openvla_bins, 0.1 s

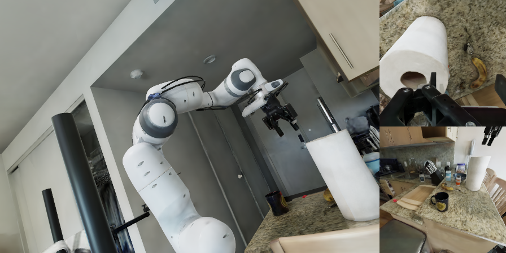R 396 23 859, 55 83 -11, -34 34 88, 74. Camera 347, -39 -90 20

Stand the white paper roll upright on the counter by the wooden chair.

131 126 128 128 128 128 212
